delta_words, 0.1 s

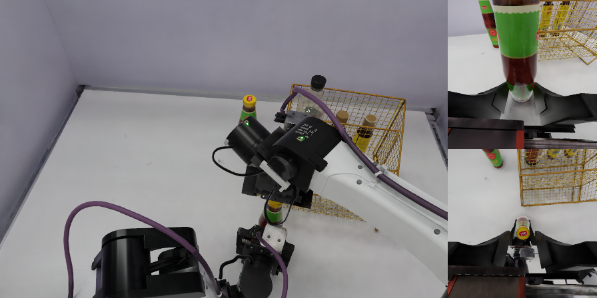R 100 572 370, 16 81 57, 97 -1 -26, 59. L 98 733 363, 33 5 94, 94 1 -33, 53. Camera 777, 0 77 64, 100 0 0

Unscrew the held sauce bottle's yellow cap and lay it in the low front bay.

R down 9 near 1 tipnear 2 ccw 1 open 1 L right 0 tipaway 0 close 40
